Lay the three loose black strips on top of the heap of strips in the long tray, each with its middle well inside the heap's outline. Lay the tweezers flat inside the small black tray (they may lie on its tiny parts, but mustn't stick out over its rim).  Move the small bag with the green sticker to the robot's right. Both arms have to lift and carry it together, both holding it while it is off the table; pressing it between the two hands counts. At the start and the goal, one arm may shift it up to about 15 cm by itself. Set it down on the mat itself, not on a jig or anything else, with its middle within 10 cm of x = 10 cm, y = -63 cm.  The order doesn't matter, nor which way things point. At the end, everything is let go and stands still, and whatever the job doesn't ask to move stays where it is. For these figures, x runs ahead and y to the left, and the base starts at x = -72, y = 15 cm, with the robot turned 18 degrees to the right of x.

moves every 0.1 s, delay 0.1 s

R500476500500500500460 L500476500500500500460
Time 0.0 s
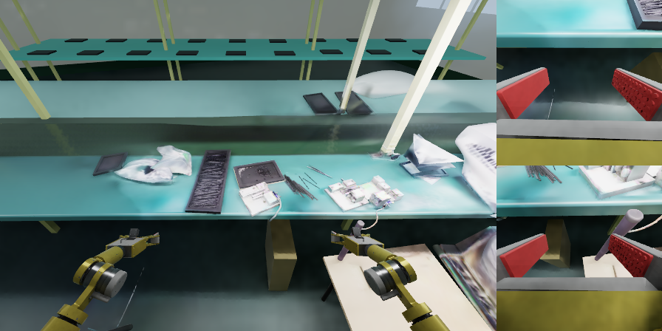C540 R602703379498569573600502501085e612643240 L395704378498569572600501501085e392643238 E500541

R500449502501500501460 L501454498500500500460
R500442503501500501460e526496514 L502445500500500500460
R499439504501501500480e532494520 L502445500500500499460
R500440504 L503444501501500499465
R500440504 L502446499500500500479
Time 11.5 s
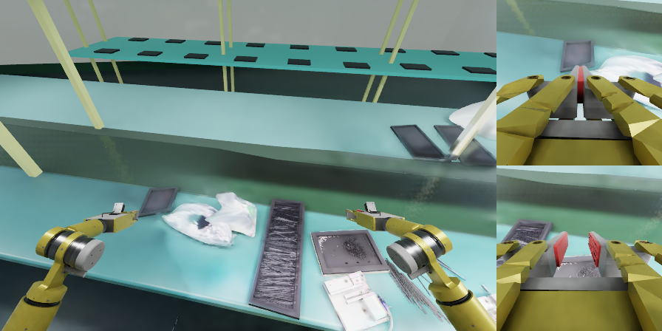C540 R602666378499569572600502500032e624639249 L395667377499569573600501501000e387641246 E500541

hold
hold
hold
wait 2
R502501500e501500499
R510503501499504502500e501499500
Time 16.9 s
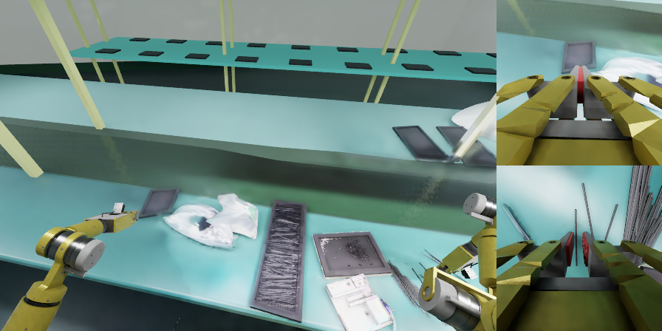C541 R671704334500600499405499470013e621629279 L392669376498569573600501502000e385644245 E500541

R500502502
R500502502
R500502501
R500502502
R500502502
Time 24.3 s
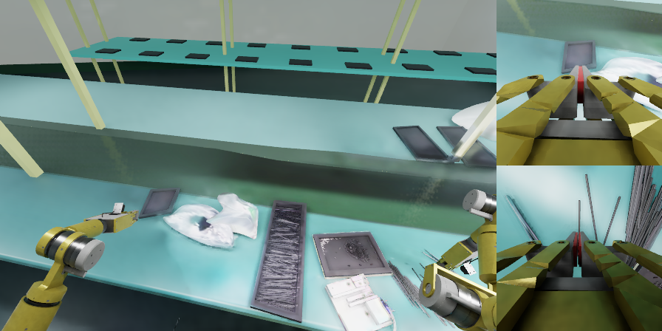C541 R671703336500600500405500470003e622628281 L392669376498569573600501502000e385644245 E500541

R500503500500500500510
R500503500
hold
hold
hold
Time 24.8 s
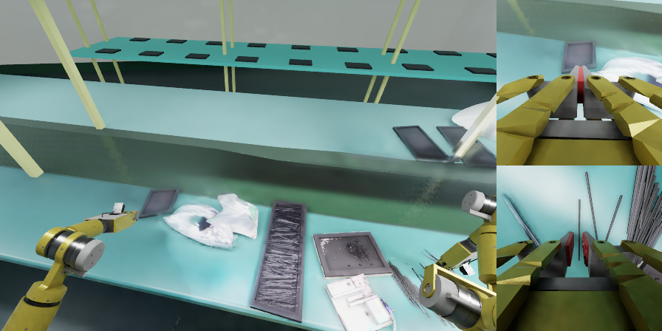C541 R671704337500600500405500470013e621628281 L392669376498569573600501502000e385644245 E500541

hold
R500505498
R499509496
R499508497
R500506499
R500506499500501500493
R500506499500501500493
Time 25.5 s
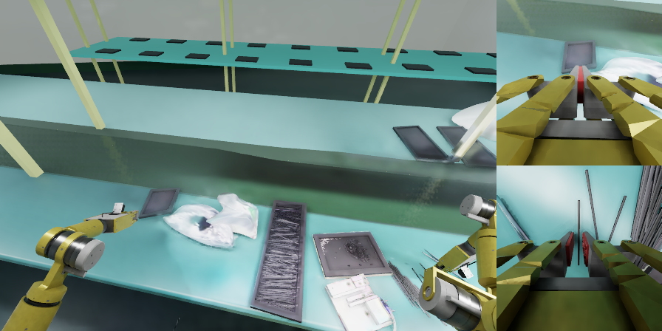C541 R671707336500600500405500470012e621629280 L392669376498569573600501502000e385644245 E500541

R500502500
hold
R500476500
R500452500
R501444502
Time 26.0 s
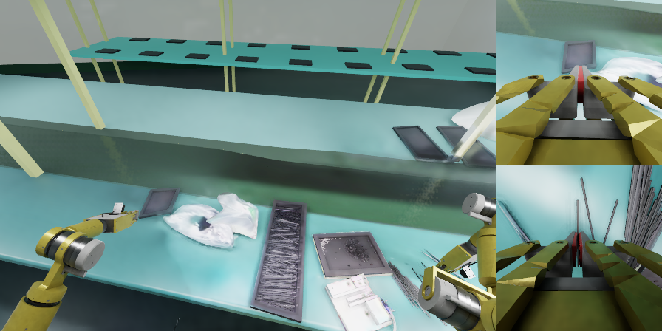C541 R670702335499600499404499471003e621628280 L392669376498569573600501502000e385644245 E500541

R501445502
R501470502
R501492502
hold
hold
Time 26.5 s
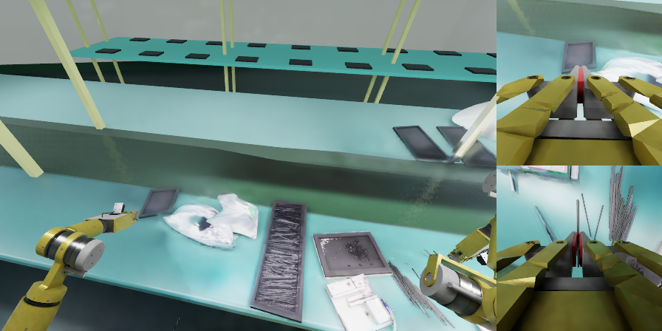C541 R671684336500600500404500471003e622624285 L392669376498569573600501502000e385644245 E500541

R498500503500498500500e500499501
R493500510500495500500e499499502
R486500519501491499500e498499503
R478500527501486499500e496499504
R468501534501481499500e495498506
R459501539502478499500e493498507
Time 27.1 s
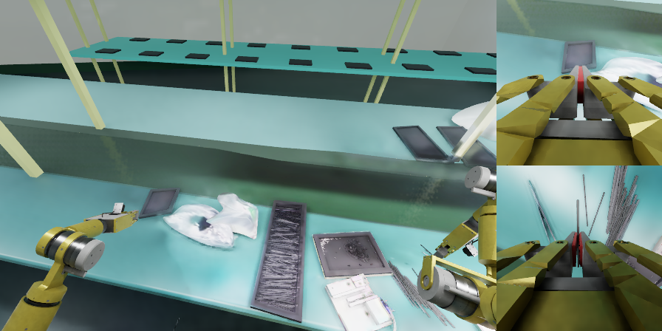C541 R663685344501600501411501455003e621624287 L392669376498569573600501502000e385644245 E500541

R450502541502475499500e491497508
R439503542502472499500e489497510
R431503539502471499500e488496510
R421504536501468499500e487495511
R416506528501467499500e486495512
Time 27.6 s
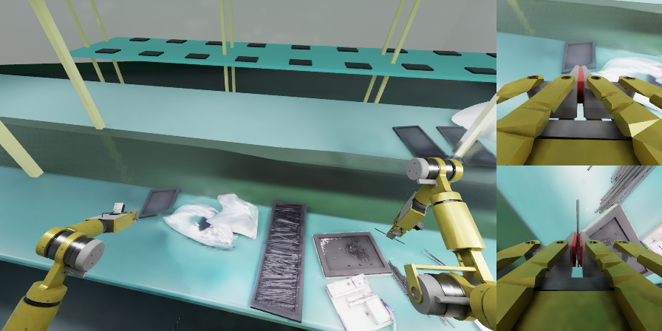C541 R631687366501600505445505417003e616622291 L392669376498569573600501502000e385644245 E500541

R412507520501467499500e485495511
R410508511500467499500e484494511
R409510502500466499500e482494511
R412511493500467499500e481495510
R418512485499469499500e481494509
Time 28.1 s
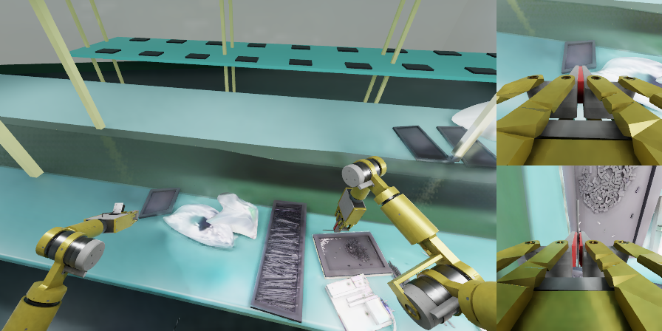C541 R583692373498600505505506400003e607619297 L392669376498569573600501502000e385644245 E500541

R425512479499471499500e481494509
R433512474499473499500e482494507
R440513471498475498500e482494507
R451513471498478497500e482494506
R459512472499480498500e485496504
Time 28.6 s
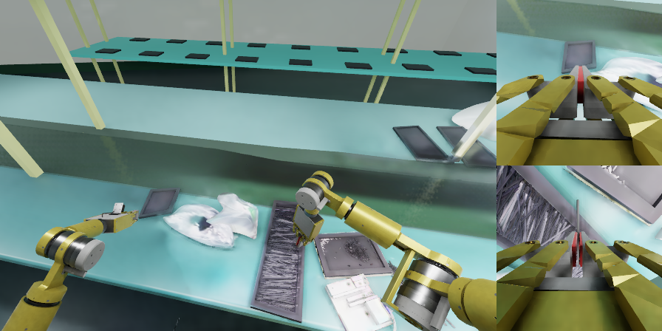C541 R547699359498600501554502416003e598616301 L392669376498569573600501502000e385644245 E500541

R469510475499483499500e489497502
R477508479499487499500e491497502
R483506485499491499500e492497502
R491503492500495499500e495498501
R497501497e498500500
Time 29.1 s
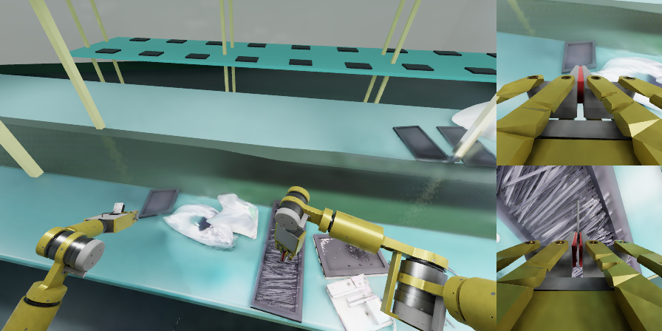C541 R533703349501600499573499432003e592615303 L392669376498569573600501502000e385644245 E500541

hold
hold
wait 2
R500505500
R500510500
R500506499500500500511
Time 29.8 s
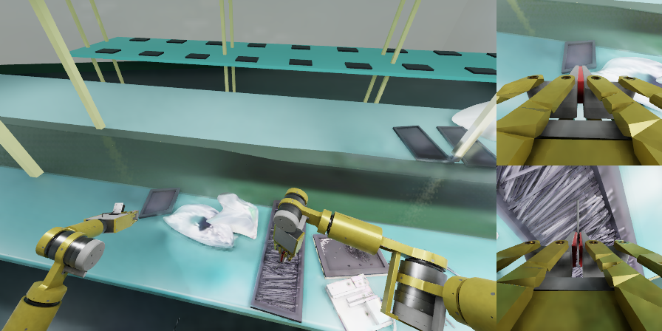C541 R532704348501600500574499432003e592615302 L392669376498569573600501502000e385644245 E500541

R500501500500500500511e494506494
R500500500500500500509e494505495
R498501498
hold
hold
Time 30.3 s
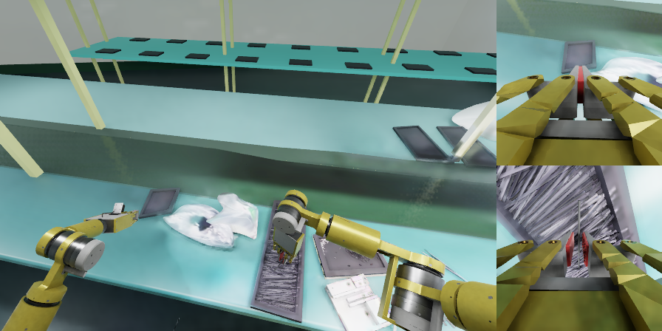C541 R532706348501600500574500433013e591616301 L392669376498569573600501502000e385644245 E500541

hold
R500476500
R500452500
R500446502
R499445502e493489507
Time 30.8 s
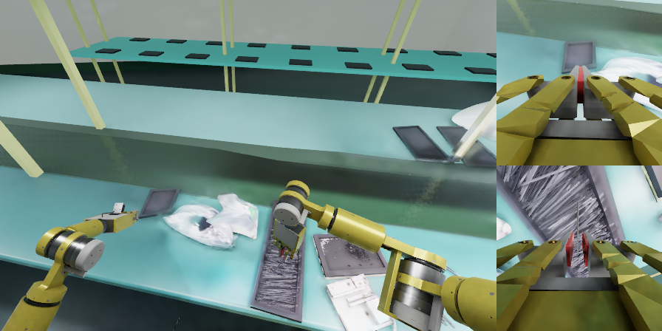C541 R532693347501600499574499433013e591614303 L392669376498569573600501502000e385644245 E500541

R499468502e493496502
R497492501
hold
hold
R501500501e500500500
R504498506500503501500e501501500
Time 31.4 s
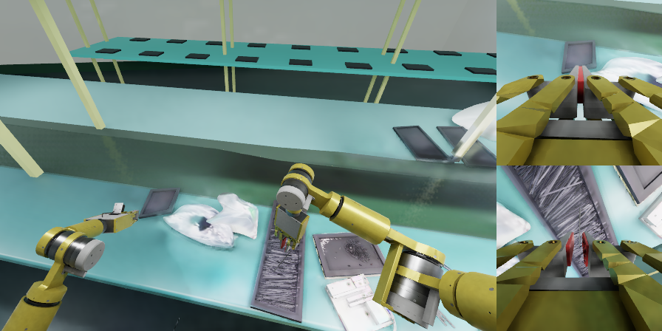C541 R532682348500600500574500433013e590612304 L392669376498569573600501502000e385644245 E500541

R508497513501506502500e503502499
R514496519501509503500e506504497
R521496524501512504500e508505496
R526496527502515504500e509507495
R534497529502517505500e510508494
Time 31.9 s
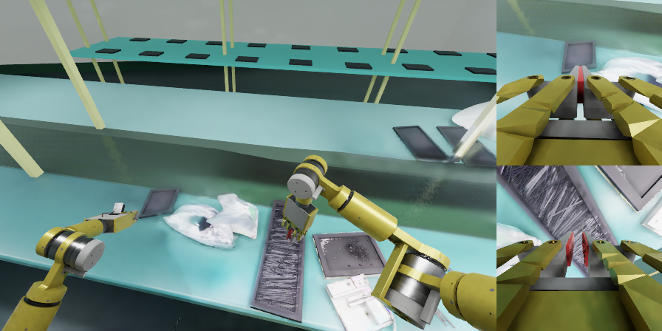C541 R539680358496600502562505422013e593614303 L392669376498569573600501502000e385644245 E500541

R543498531502519505500e512509493
R552499530502522504500e512509492
R560501526502523504500e512509491
R568505521501524504500e512510489
R576508515500526503500e511509489
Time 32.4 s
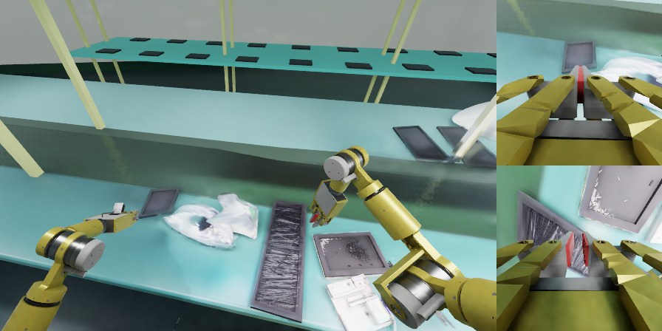C541 R566679374490599509526512404013e599618299 L392669376498569573600501502000e385644245 E500541

R580510507500527502500e511509488
R585513498499528501500e511510487
R586516488498527501500e509509487
R585518478498527501500e508509486
R581520469497526501500e507509486
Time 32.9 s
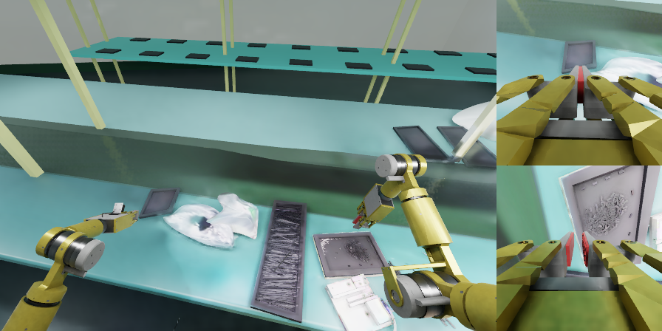C541 R611686374493599513476511404013e604623292 L392669376498569573600501502000e385644245 E500541

R578521460496526500500e507508487
R570520455496525499500e505508487
R563520449496524500500e504507488
R554519447495521500500e504506489
R545517448495519500500e503505491
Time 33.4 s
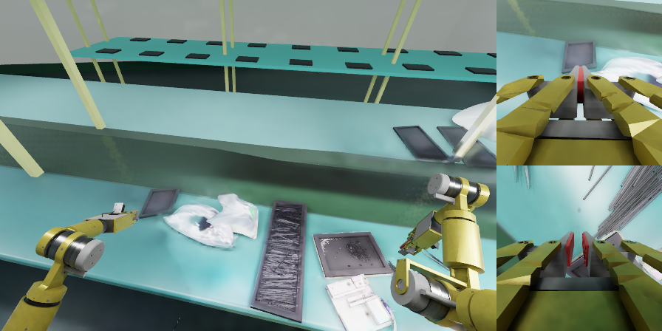C541 R649696351499600508435505424013e607627286 L392669376498569573600501502000e385644245 E500541

R537514451495517500500e502504492
R528512458496514500500e502503493
R521510464497512500500e501503494
R514507473498508500500e500502496
R507504484499505500500e501501498
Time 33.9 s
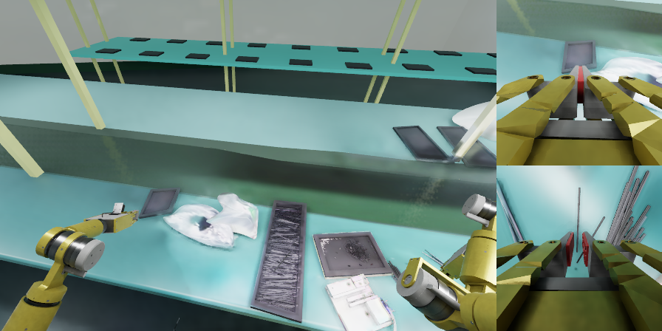C541 R666703329500600500417500444013e608629282 L392669376498569573600501502000e385644245 E500541

R502502495e501500500
hold
hold
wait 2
R501506500
R503512500
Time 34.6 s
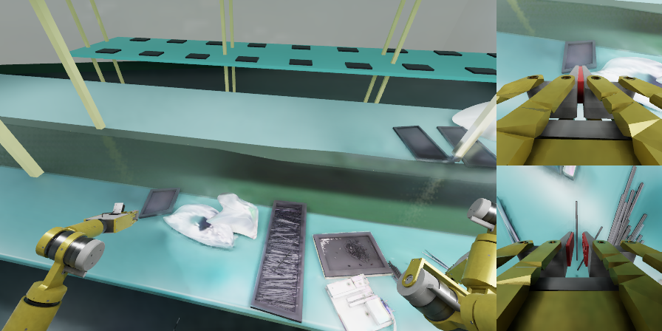C541 R667704326500600500416500446013e608630281 L392669376498569573600501502000e385644245 E500541

R502508499
R500505499
R500505500
R500505500499500500493
R500506499499500500493
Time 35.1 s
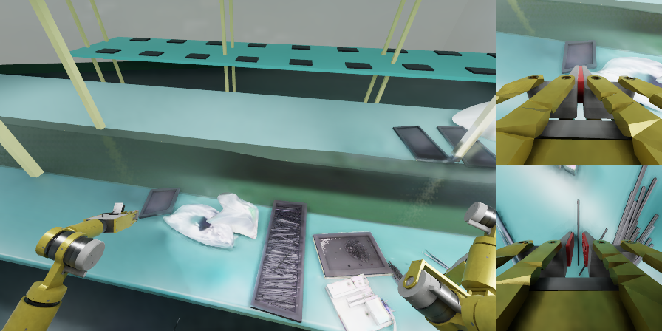C541 R668708326500600500415500447012e609630281 L392669376498569573600501502000e385644245 E500541

R500502500
hold
R500476500
R500452500
R501444503
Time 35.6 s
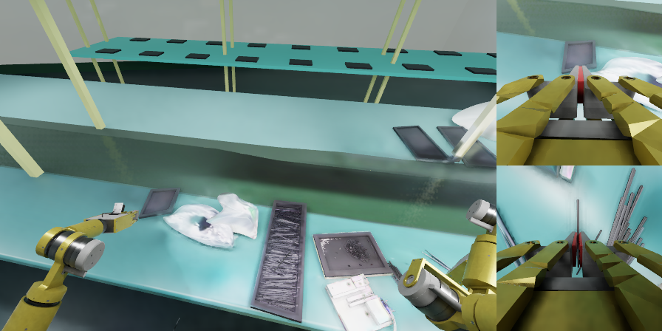C541 R667702325500600498415499447003e609629282 L392669376498569573600501502000e385644245 E500541

R501444502
R502468502
R502494502
hold
hold
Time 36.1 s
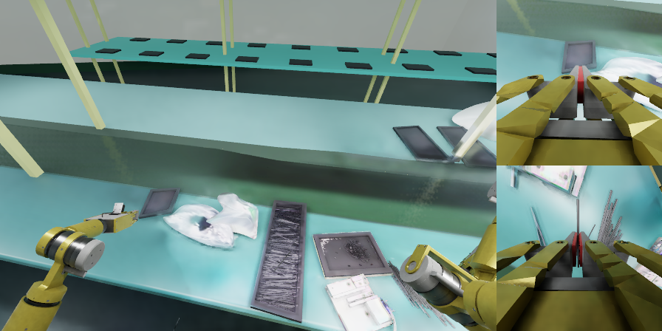C541 R668684326501600499415500447003e610625287 L392669376498569573600501502000e385644245 E500541

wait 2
R498500503501499500500e500500500
R494500513501495500500e499499501
R487501525501490500500e498498504
R478501535502485500500e496498505
R468501545502481500500e494497505
R459502551502478499500e493497507
